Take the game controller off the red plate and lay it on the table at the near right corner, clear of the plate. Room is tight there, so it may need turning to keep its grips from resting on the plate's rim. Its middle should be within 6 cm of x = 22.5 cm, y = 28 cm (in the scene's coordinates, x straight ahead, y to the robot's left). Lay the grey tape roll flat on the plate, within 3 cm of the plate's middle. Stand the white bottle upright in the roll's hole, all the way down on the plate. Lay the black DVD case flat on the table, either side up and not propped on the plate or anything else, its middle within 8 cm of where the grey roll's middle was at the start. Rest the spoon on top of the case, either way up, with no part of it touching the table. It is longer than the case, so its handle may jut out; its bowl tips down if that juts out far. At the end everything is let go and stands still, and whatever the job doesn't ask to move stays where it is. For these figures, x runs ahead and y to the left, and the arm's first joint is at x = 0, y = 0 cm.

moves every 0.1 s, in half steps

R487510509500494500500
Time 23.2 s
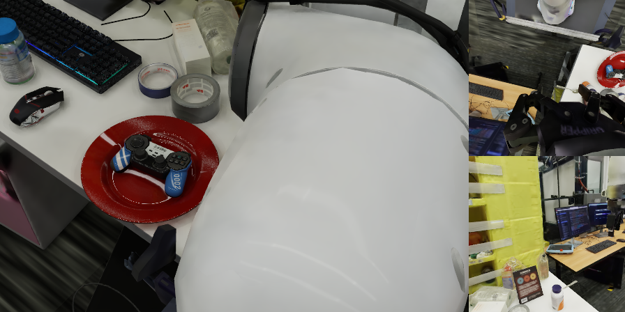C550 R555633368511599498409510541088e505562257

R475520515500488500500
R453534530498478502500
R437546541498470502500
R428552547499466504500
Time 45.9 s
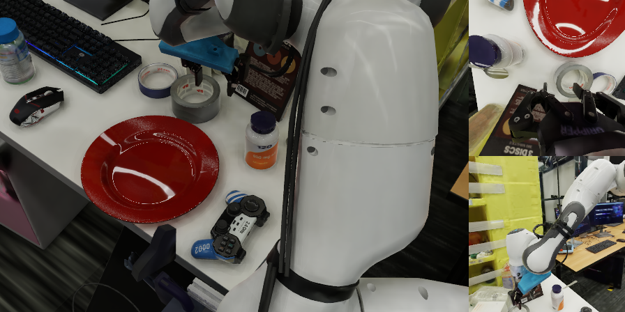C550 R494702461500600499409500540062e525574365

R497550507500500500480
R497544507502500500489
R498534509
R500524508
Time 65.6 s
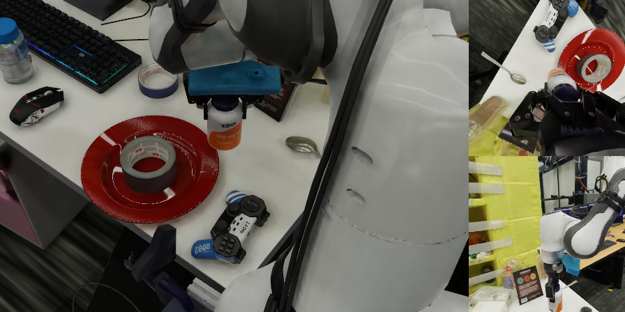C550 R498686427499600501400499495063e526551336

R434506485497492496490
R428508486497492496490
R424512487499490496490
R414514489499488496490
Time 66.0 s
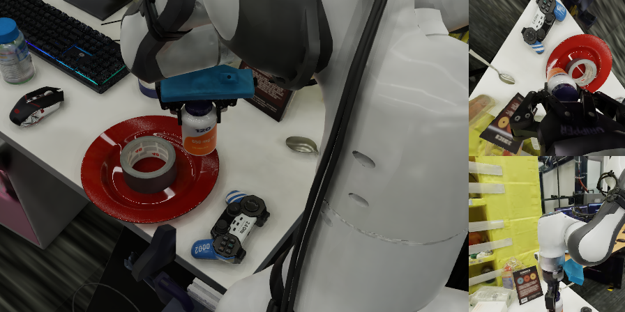C550 R486686424498600501401499489063e524551335

R431514493499490496490
R430514498499490496490
R436514505499492496490
R436514507499492496490
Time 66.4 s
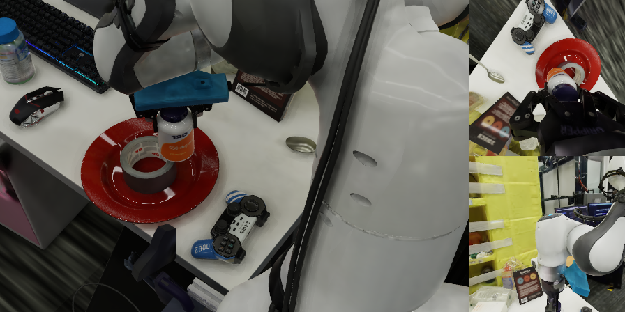C550 R477686421499600501401499483063e521552336

R440514508498492498490
R446514507497494496490
R461514508
R467512509497498496490
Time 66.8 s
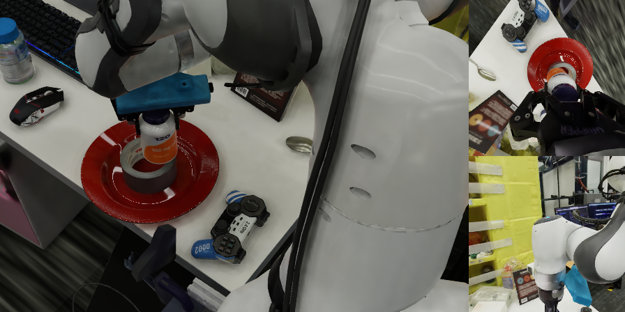C550 R470687420498600501402498479063e520553337

R471512510497498496490
R473512509
R473512507499498496490
R473512507499498494490
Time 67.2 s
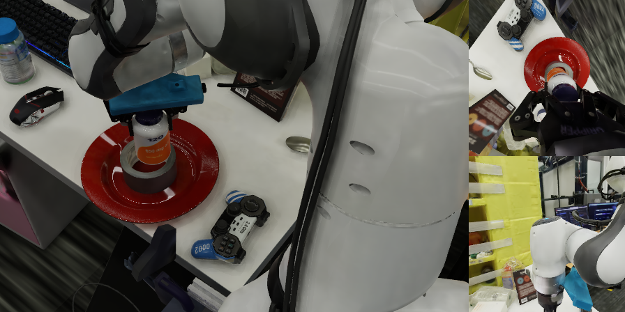C550 R467687420498600501402498478063e519553338

R473510507499498494490
R479510508
R486510509
R490510510
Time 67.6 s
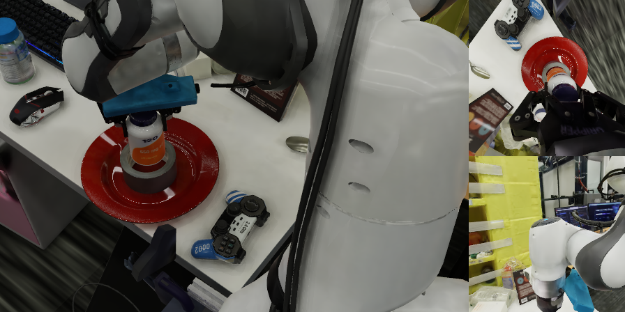C550 R465687419498600501403499477063e518554339

R492510510
R494510509
R494510509
R495508507
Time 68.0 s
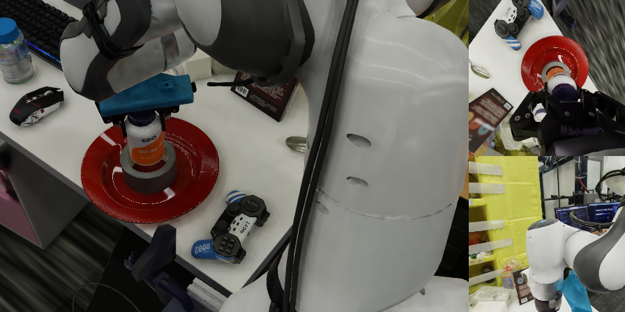C550 R464688420500600500403500477063e518554340

R497504505
hold
hold
R504498499
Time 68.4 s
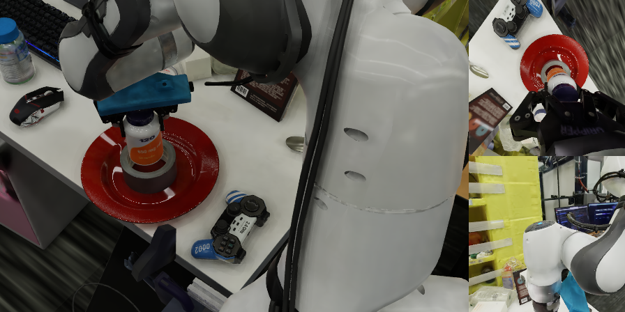C550 R463689421500600500403500477063e518555342

R504498499
R504498499
R504498497
R502498498
R502498498
R502498498
R502498498
R502504500
R500510500
R500518500
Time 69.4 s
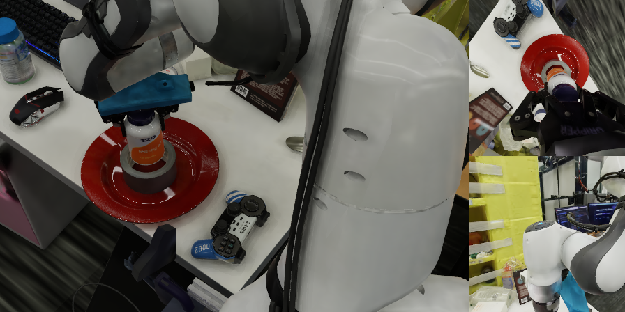C550 R464689421501600500403501477063e518555342

R500524500
R498530498
R496534499
R494536501
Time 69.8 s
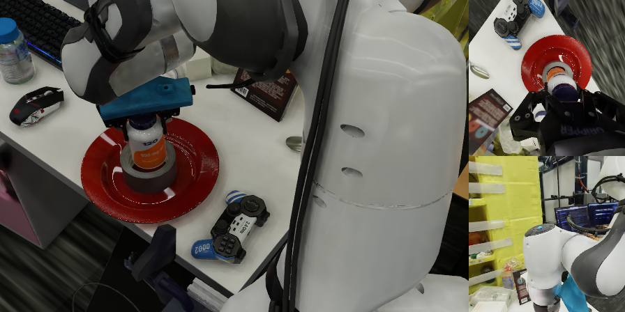C550 R464691421502600499403502477063e517556343

R494538501
R494538501
R494538501
R494536501
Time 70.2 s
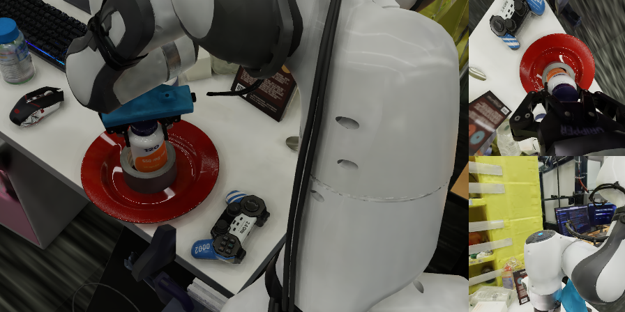C550 R464695420502600499403502477063e517557345

R494536501
R492528502
R492526502
R492526502
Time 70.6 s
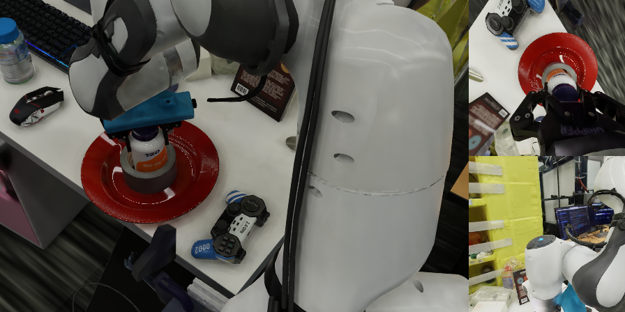C550 R465698420502600499403502477063e517559347

R492524502
R494528501
R494528501
R494526501
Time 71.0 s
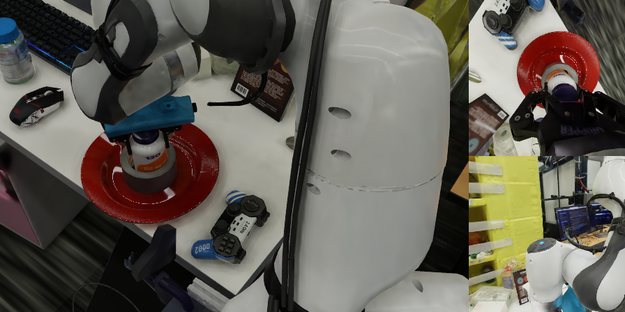C550 R465700420502600499403502477063e516560348

R494520501
R492516502
R492512502
R492510502
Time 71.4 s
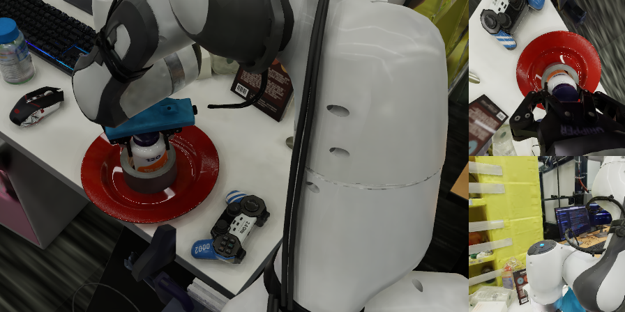C550 R464701420502600499403502477063e516560349

R492510502
R494510501
R498508498
R500504498
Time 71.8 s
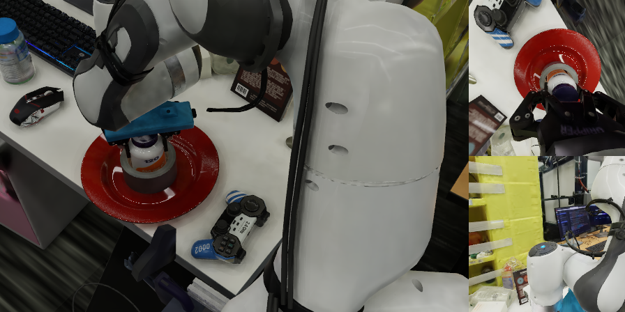C550 R464703420501600500403501477063e516561350

hold
hold
hold
R502500500500500500525
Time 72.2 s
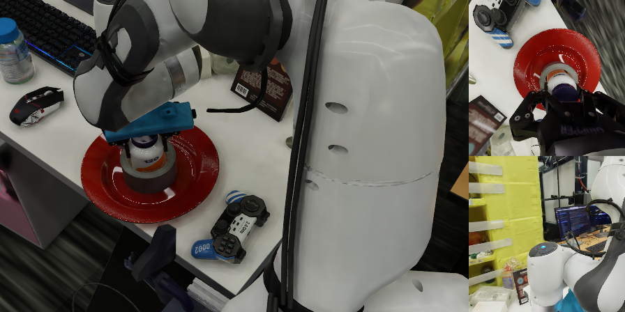C550 R464703420500600500403500477063e516561350

R502500500500500500525
R502500500500500500525
R502500500498500500518
R502480500498500500510
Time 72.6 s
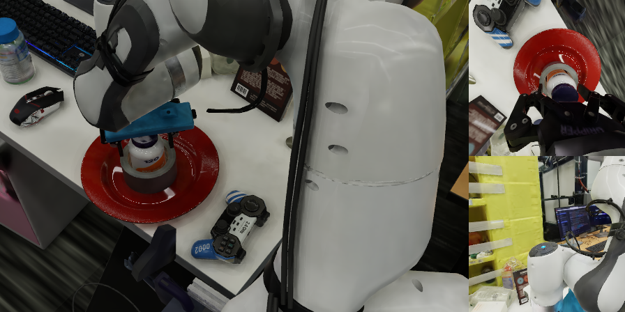C550 R464703420500600500403500477088e516560349

R502462500
R512420508
R521380512
R547366531495490503500
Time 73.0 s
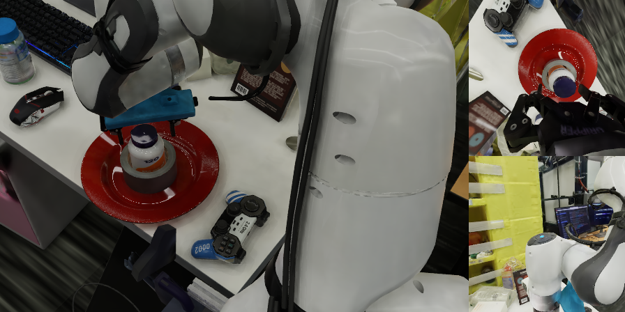C550 R465694423500600501402500478088e518558346

R567366548493478506500
R579402556491474508500
R577438558490474510500
R568468556488474511500
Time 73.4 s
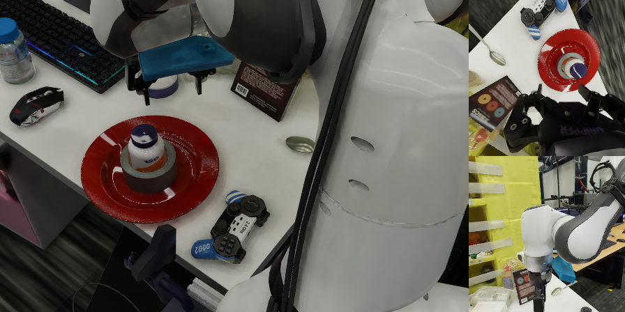C550 R478679432499600501405499468088e522553339

R540486537490480510500
R535490540490480510500
R534492546488478511500
R544492556488478513500
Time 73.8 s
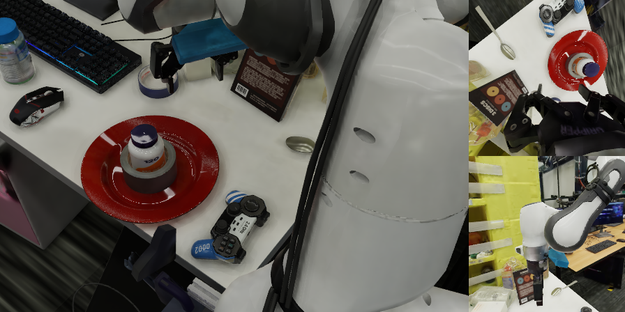C550 R487678438497600499408497460088e526554342

R535492550490482512500
R539494553490482512500
R542494557488480513500
R548492564488478513500
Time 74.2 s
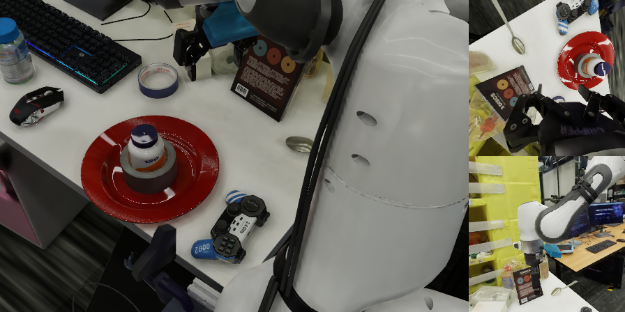C550 R496677445495600496412494453088e529557346

R535492554490482512500
R538494556491482514500
R540494557491480514500
R548490564489478515500
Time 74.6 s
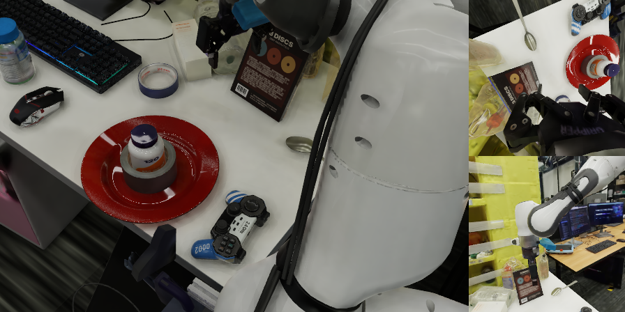C550 R504676453493600494416491446088e532560351

R535492554491482514500
R540492559491482514500
R543494561491480514500
R550492567491478514500
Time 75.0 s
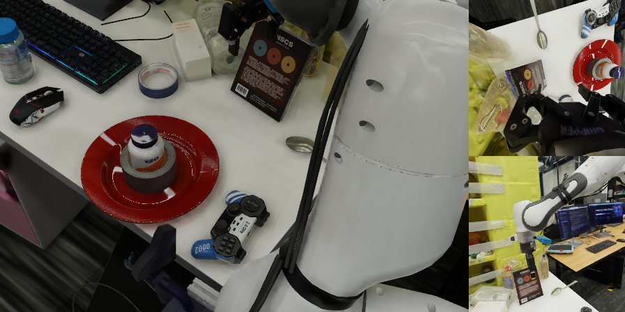C550 R513675460491599491421487440088e536565356

R538494558493482514500
R540494559492482512500
R537496554492482512500
R537494554494480511500
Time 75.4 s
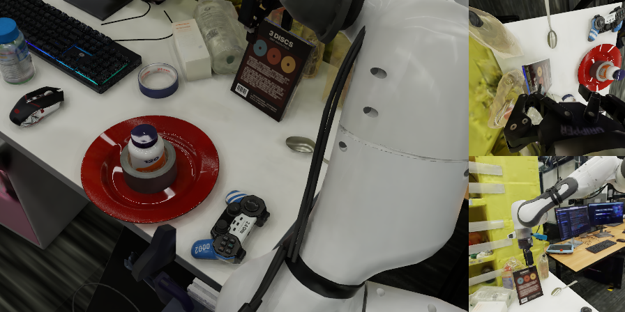C550 R520674467489599488426483435088e539570361

R537494550494482509500
R531496543496484509500
R523496534496488509500
R516498529495488507500
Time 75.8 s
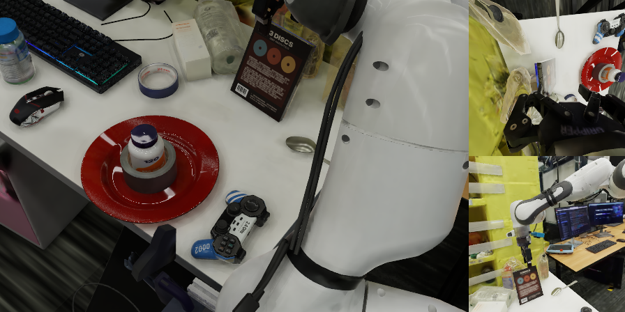C550 R525673472487598486429481432088e541576365

R515496524495490507500
R513496524495490507500
R515496522495490507500
R515496522497490507500
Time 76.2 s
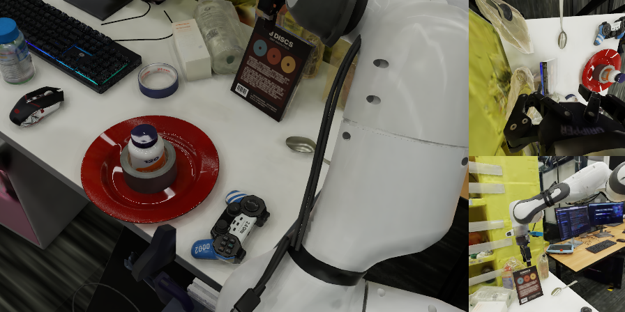C550 R527673474487598485431480430088e542579368

R514498520497490507500
R509498516497492507500
R506498511497492505500
R504498507497494505500
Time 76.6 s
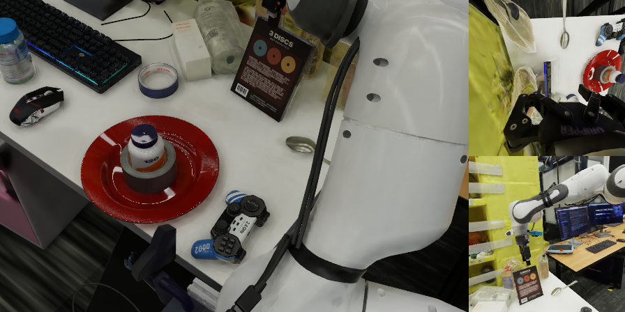C550 R529673476487598485432480430088e542581369

R501498506497494505500
R501496504497494505500
R499496504497494505500
R499498504497496505500
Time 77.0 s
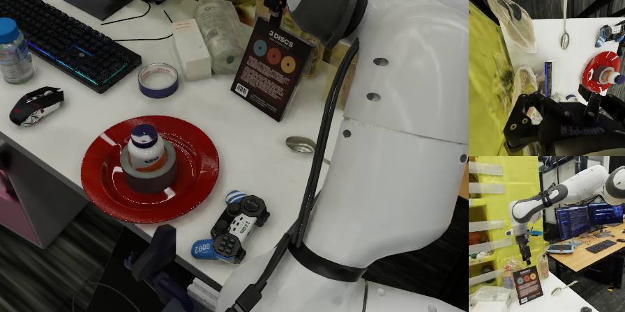C550 R529673476486598484433479429088e542582370

R497500505
R495500503
R492500502
R492498500
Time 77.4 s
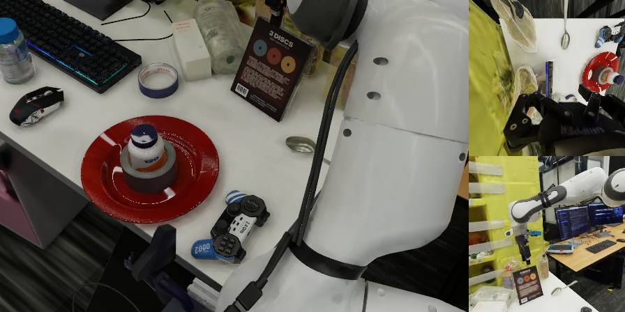C550 R529673477485597483434477428088e543583371

R494496499
R498496498
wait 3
R502510498
R504522497
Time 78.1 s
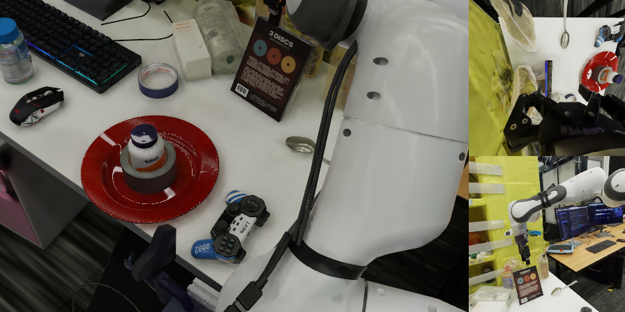C550 R528673477485597483434477428088e542584371

R501536496
R501546494
R501548494
R501544496
